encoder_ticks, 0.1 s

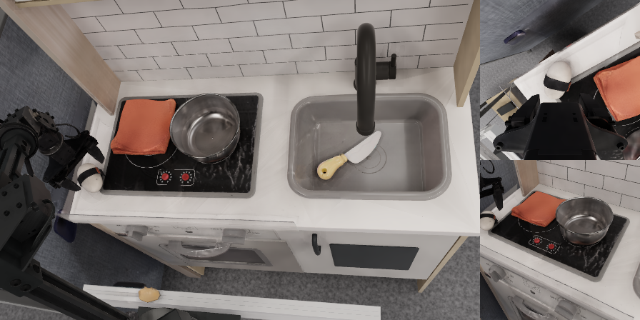R joints 37 14 19 1 57 -24, 249 197 128, -3 0 -100, 87 -50 -2, 54. Camera 6 -251 764, 37 26 -89, 12 -97 -23
2470,2211,2259,2058,2697,1778,54

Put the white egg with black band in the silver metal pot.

2499,2236,2241,2050,2689,1794,55
